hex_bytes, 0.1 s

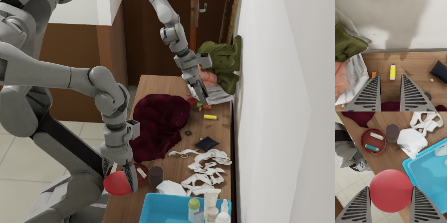R -155 1108 1126, 0 100 1, 81 0 -58, 108. L 162 1163 1688, 42 91 -5, -12 0 -99, 54. Camera 1261, 0 59 81, 100 0 0

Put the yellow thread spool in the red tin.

8008008008008008004D57FA81E88D7E47FB829C00
